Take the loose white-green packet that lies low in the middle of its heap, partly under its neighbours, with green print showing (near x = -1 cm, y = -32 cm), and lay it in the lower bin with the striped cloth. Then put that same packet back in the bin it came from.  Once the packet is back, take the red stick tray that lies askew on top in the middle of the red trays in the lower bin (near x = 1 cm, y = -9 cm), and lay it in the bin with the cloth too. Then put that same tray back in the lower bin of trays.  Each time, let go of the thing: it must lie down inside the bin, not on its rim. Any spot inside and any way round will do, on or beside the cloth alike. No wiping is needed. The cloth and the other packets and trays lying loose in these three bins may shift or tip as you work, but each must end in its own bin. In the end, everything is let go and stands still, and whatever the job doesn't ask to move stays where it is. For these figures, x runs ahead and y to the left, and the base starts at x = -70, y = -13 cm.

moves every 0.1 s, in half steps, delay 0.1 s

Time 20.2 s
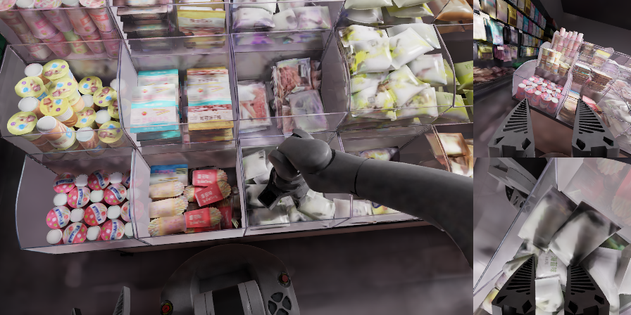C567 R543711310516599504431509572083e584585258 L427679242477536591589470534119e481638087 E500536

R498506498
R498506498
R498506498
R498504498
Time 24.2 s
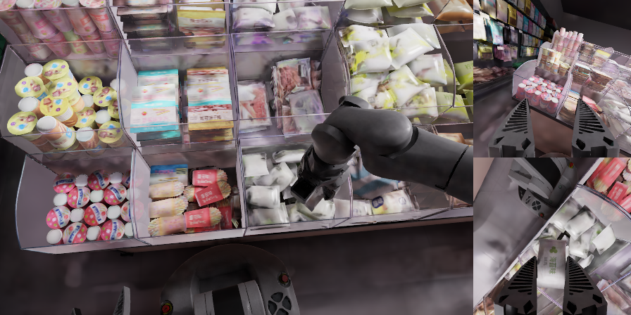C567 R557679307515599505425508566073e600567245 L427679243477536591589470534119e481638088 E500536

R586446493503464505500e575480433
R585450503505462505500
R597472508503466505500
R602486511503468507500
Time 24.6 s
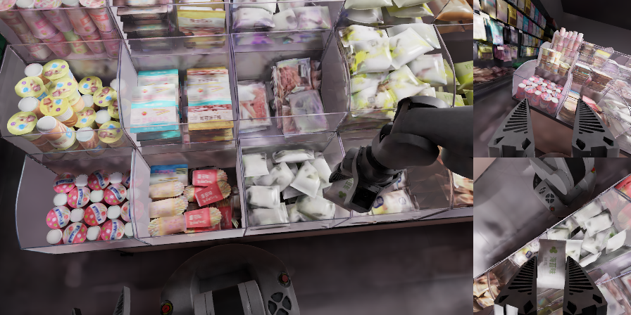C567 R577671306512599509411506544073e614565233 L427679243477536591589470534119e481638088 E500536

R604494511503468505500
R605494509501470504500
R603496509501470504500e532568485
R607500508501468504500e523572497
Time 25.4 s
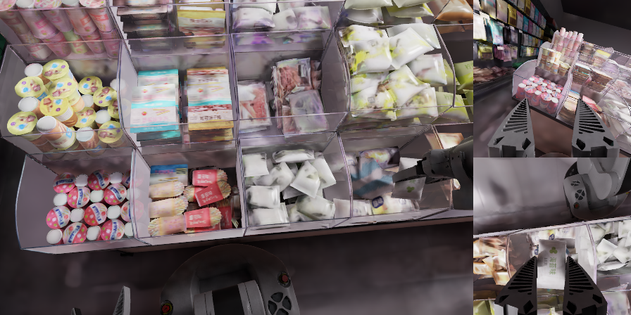C567 R618673310502599514400502501073e625584229 L427679243477536591589470534119e481638088 E500536

R539628490483478502500
R531644482479480501500
R518636484478484499500
R507616485476488497500
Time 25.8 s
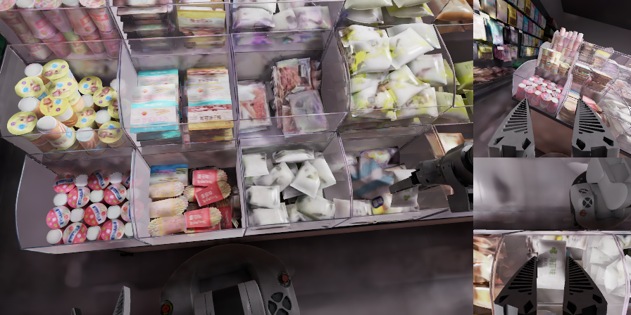C567 R624694310499600505401499489073e621591236 L427679243477536591589470534119e481638088 E500536

R505586489485494495500e454524547
R502564490493496496500e479514522
R497536503
R494528499
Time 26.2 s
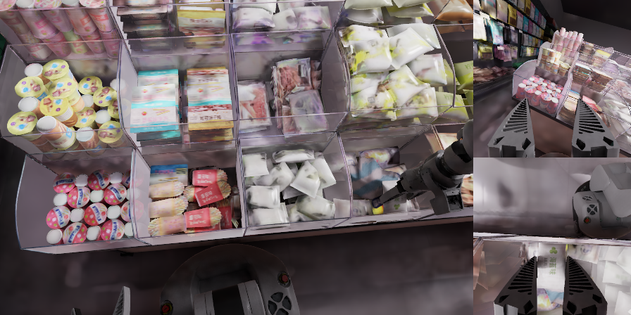C567 R626709308501600496401500485073e614596243 L427679242477536591589470534119e481638088 E500536

R495518497
R496508499
R496506501
R496506501
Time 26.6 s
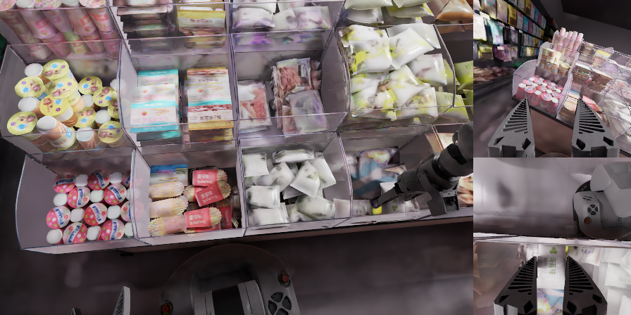C567 R626711307501600495401500485073e614597244 L427679242477536591589470534119e481638088 E500536

R496504501
R496504501
R496504501
hold
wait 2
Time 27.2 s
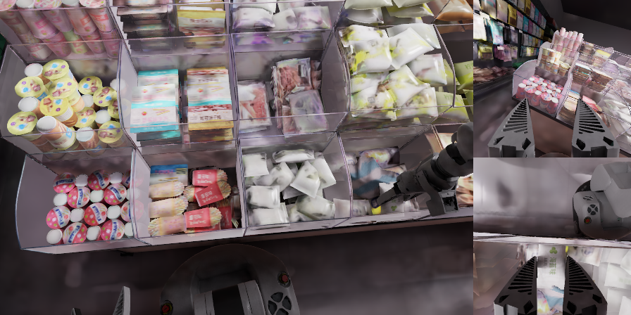C567 R625712307500600495401500485073e614597244 L427679242477536591589470534119e481638088 E500536

hold
R500500500500500500517
R500500500500500500517
R500500500500500500510
hold
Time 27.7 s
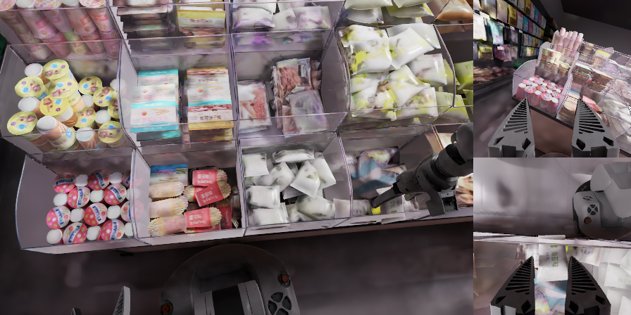C567 R625712307500600495401500485088e614597244 L427679242477536591589470534119e481638088 E500536

hold
hold
R500478502
R499456504
R503436503
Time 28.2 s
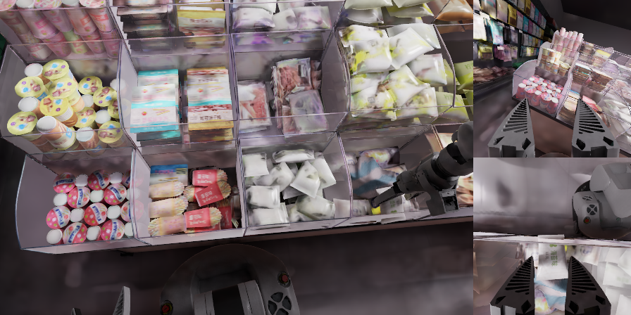C567 R625710307500600495401499485088e614596244 L427679242477536591589470534119e481638088 E500536

R503428503
R499454504
R499482504
R502496498
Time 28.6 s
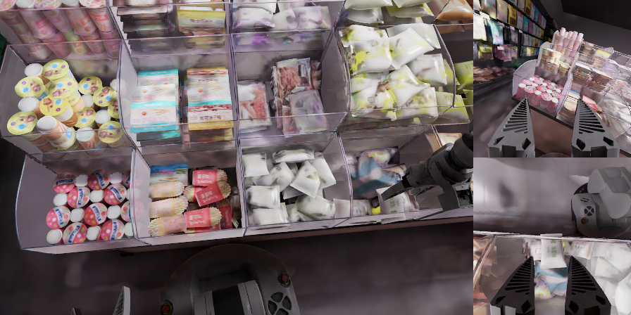C567 R625700308500600496401499485088e614591243 L427679242477536591589470534119e481638088 E500536

R502498498e498488500
R504498499
R498492508
hold
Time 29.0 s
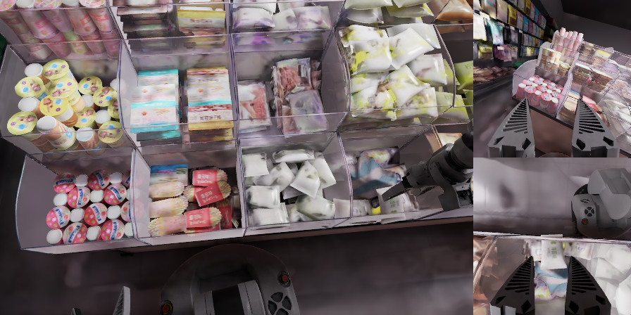C567 R625700308500600495401499485088e613590243 L427679242477536591589470534119e481638088 E500536

R505500497
R503500497
hold
hold
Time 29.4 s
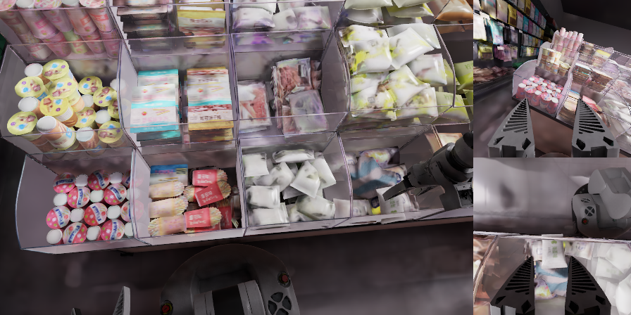C567 R625699308501600495401500485088e613590243 L427679242477536591589470534119e481638088 E500536

hold
hold
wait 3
R498520498515496499500
R495538493529494498500
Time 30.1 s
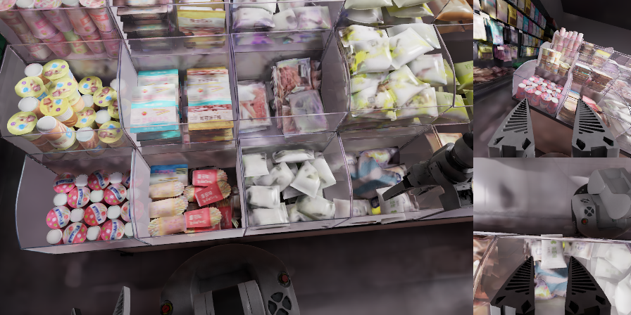C567 R625700308501600497401501484088e615590241 L427679242477536591589470534119e481638088 E500536

R485538494532494503500e589522389
R480534497527496506500
R482528506515498506500
R492526506505500503500
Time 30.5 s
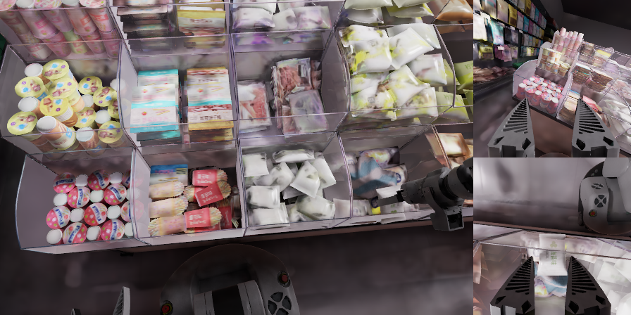C567 R624708307501599514402504480088e628593225 L427679242477536591589470534119e481638087 E500536

R503532505
R504536501
R504522501
R500510498
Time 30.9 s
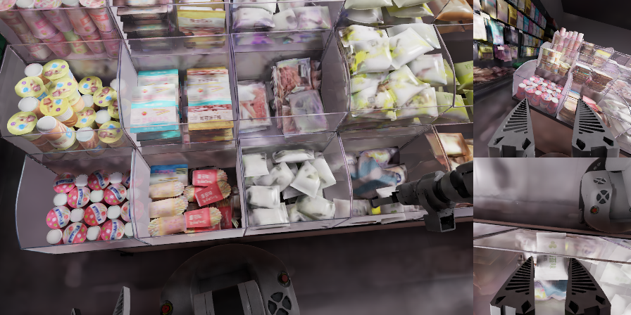C567 R624713308501599516402504480088e629595225 L427679242477536591589470534119e481638088 E500536

R500504500500500500495
R498502500500500500495
R500502498500500500492
R500502498500500500492
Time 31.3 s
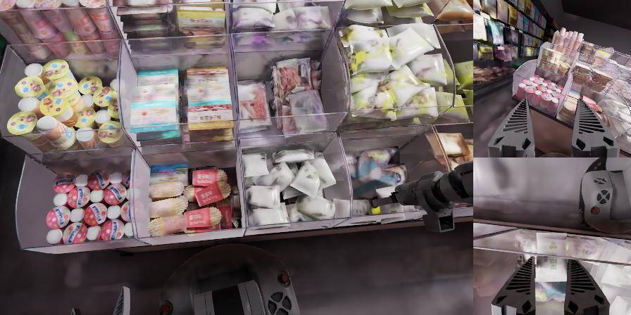C567 R624714308501599516402504480082e628596225 L427679242477536591589470534119e481638088 E500536

R500502498500500500492
R500500498500500500492
R502500498500500500492
R502500500500500500492
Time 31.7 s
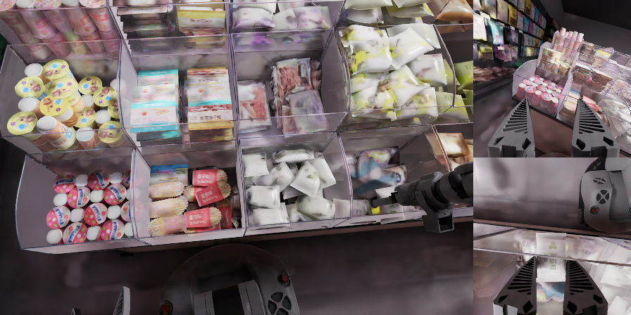C567 R623714308501599516402504480076e629596225 L427679242477536591589470534119e481638088 E500536

R502500500500500500495
R500500500500500500495
R501482504500500500506
R500462508
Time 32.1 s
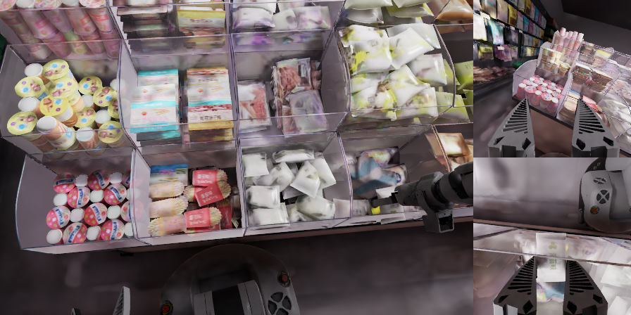C567 R624714308501599516402504480075e628595225 L427679242477536591589470534119e481638088 E500536

R497448512
R494442515
R490422516
R486406517
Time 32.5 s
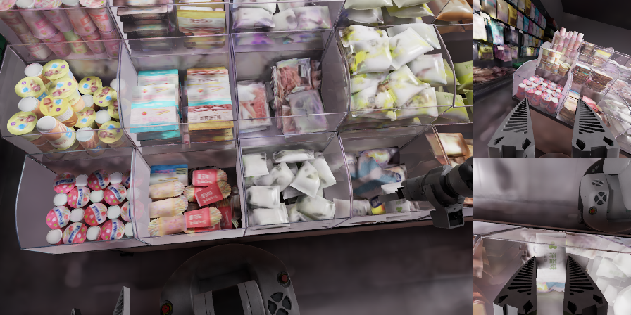C567 R624704309501599515402504480075e628592225 L427679242477536591589470534119e481638088 E500536

R483394521
R483392519
R489432514
R494474507
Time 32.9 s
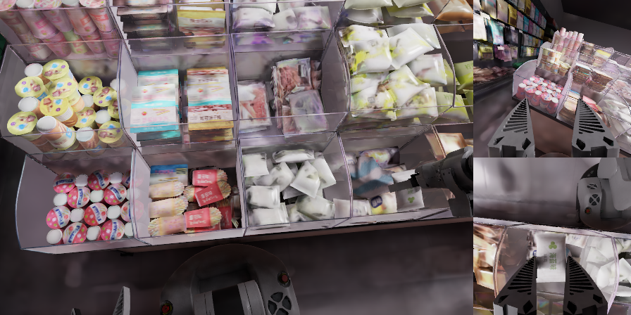C567 R622686312501599516402504480075e627585227 L427679242477536591589470534119e481638088 E500536

R496496501
R496498501
R496498501
R496498501
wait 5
R484480498500506502500
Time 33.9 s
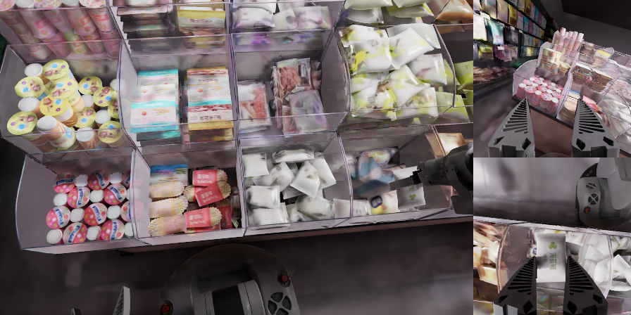C567 R621684312501599516402504480075e626584227 L427679242477536591589470534119e481638088 E500536

R470460497499512504500
R453440499500518502500
R438430500500522502500
R424448499498512500500
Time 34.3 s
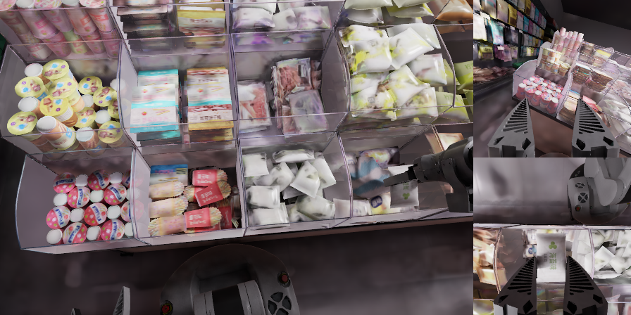C567 R612676310498599514400499491075e624580228 L427679242477536591589470534119e481638088 E500536

R412468507498502498500
R401488502495498497500
R400498500495500495500
R403508494493500494500
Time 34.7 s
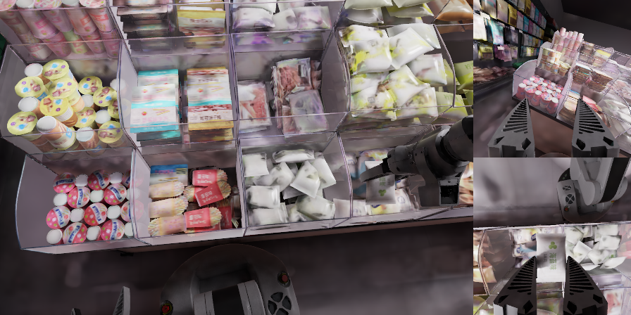C567 R591669310497599512400498495075e618570232 L427679242477536591589470534119e481638088 E500536

R403508494493498494500e458492540
R403516494493498494500e457506544
R402528488490500498500
R428562492488498497500
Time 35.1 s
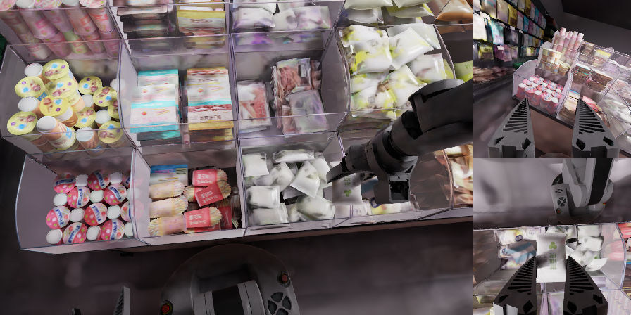C567 R569669309498600507400499494075e609568240 L427679242477536591589470534119e481638088 E500536

R453590498487498495500
R485614494484498496500
R503620495484498496500
R519616490489500495500
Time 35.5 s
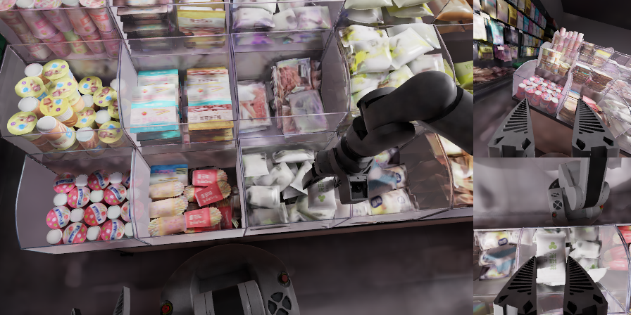C567 R560685310499600499400499493075e600574249 L427679242477536591589470534119e481638088 E500536

R515606489494500499500e502572517
R510580492e508556508
R513566489
R506544491
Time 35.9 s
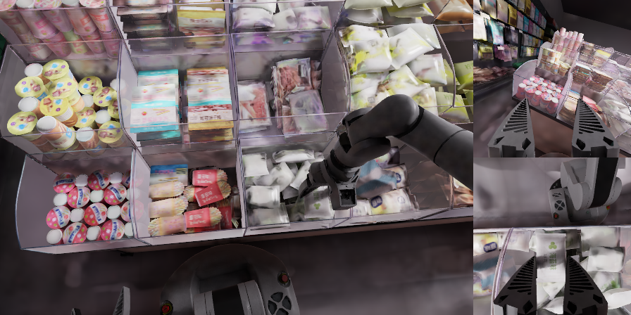C567 R562703309500600496400499493075e599586252 L427679242477536591589470534119e481638088 E500536

R502532492
R503520497
R507514497
R507508497
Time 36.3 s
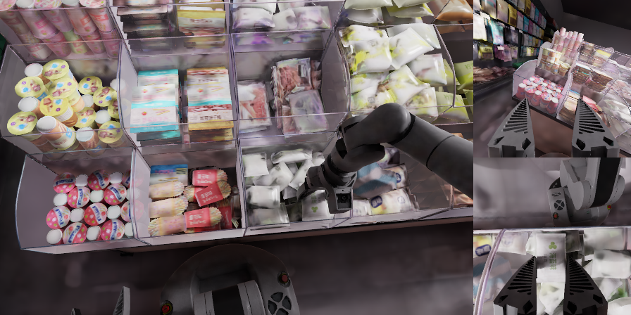C567 R561707308499600496400499493075e599588253 L427679242477536591589470534119e481638088 E500536

R506508499
R506508499
R508506500
R508506500
R506508499
R506506499
R506506499
R506506499
R506506499500500498514
R506504499500500498514
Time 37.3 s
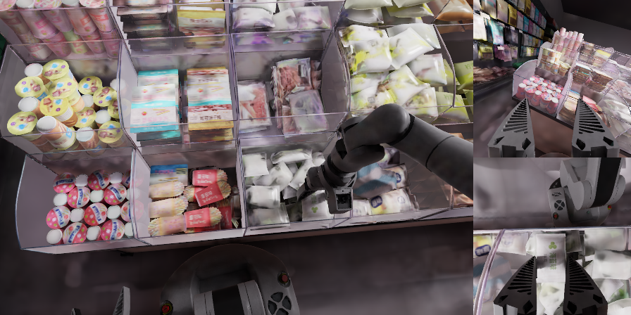C567 R562707308499600496400499493078e599588253 L427679242477536591589470534119e481638088 E500536

R504504499498500498508
R504504499
hold
hold
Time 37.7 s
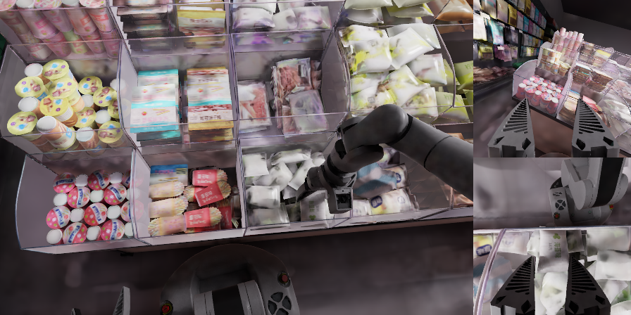C567 R563708308500600496400500493087e599588253 L427679242477536591589470534119e481638088 E500536

R498472500
R498446502
R481426510504508501500
R466418513506518499500
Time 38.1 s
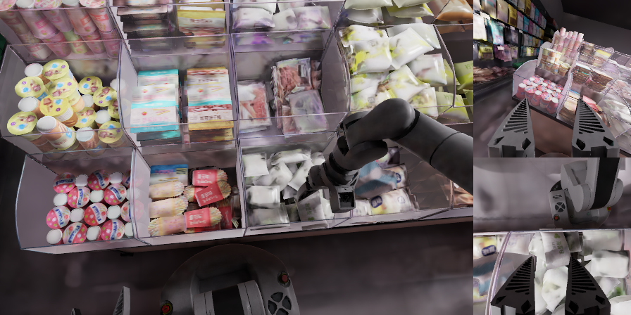C567 R562702307500600494400500495087e599585252 L427679242477536591589470534119e481638088 E500536

R445424516510526500500
R432434517512532501500
R431438515510536500500
R433438513510536500500e487462493
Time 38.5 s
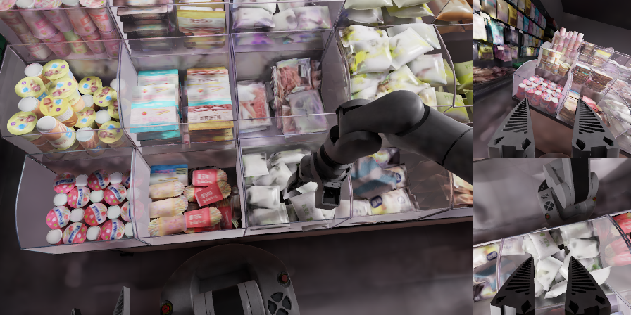C567 R550689308499600499401499515087e598575250 L427679242477536591589470534119e481638088 E500536

R431444513511536498500e482464496
R428448510510536500500
R424454511508536500500
R418458510508536500500
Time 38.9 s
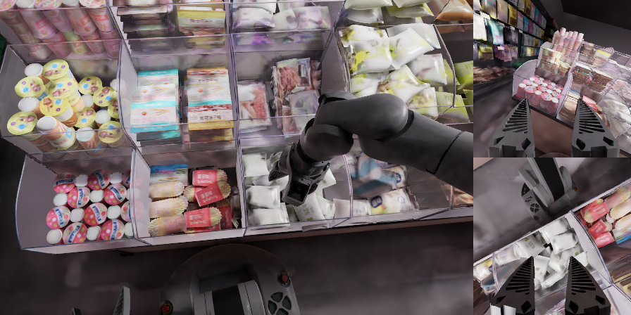C567 R536679309499600505409498541087e593568250 L427679242477536591589470534119e481638088 E500536

R406472509506536499495
R396480507504536499495
R392494504504538499492
R393502502502538500492
